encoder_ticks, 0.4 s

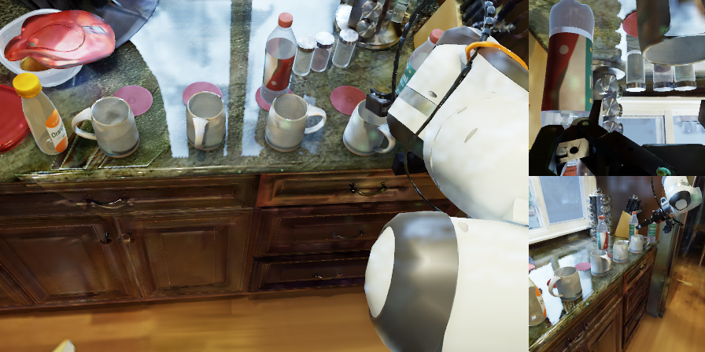R joints -12 3 5 -125 112 162 -125, 667 -76 373, 82 20 -53, -24 97 0, 88. Camera -27 197 1091, 54 -4 -84, 7 -99 9
1910,2084,2110,622,3328,3886,625,88

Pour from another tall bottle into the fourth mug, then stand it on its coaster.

1889,2131,2090,686,3323,3899,644,88
